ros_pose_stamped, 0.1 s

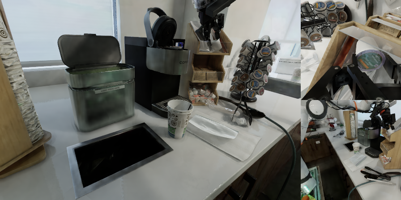R 701 -167 325, -5 -57 -82, 21 80 -57, 48. Camera 265 497 340, 74 -53 -41, -57 -82 5
pose: {position: {x: 0.7009, y: -0.1669, z: 0.3254}, orientation: {x: 0.110, y: 0.947, z: -0.300, w: 0.010}}
gripper: {position: 0.0476}

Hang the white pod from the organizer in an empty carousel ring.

pose: {position: {x: 0.7012, y: -0.1683, z: 0.3274}, orientation: {x: 0.110, y: 0.947, z: -0.302, w: 0.011}}
gripper: {position: 0.0473}
